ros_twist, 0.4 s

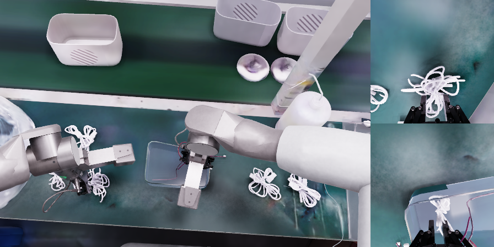R 409 -34 22, 1 0 -100, 20 98 1, 13. L 339 256 32, 0 0 -100, -94 -33 0, 28. Camera 160 10 868, 40 -1 -91, 6 -100 3

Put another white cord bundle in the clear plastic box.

right_twist: {linear: {x: -0.001, y: 0.000, z: -0.001}, angular: {x: 0.00, y: 0.00, z: 0.02}}
right_gripper: {position: 0.028}
left_twist: {linear: {x: -0.003, y: -0.001, z: 0.001}, angular: {x: 0.01, y: 0.00, z: -0.01}}
left_gripper: {position: 0.007}
